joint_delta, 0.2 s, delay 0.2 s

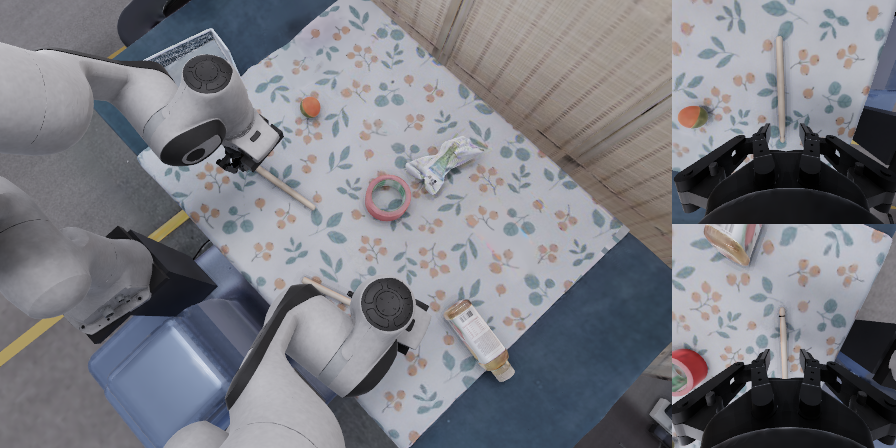R joints 6 -14 2 -169 1 155 36, 325 -204 110, 0 0 -100, -96 -29 0, 44. L joints -1 -5 -6 -160 -2 154 33, 378 208 110, 0 0 -100, -99 -13 0, 44. Camera 261 -172 1014, 15 15 -98, 71 -71 0

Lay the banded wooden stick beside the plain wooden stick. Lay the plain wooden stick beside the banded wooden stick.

R501557501504497552493501 L504547498505519543476501
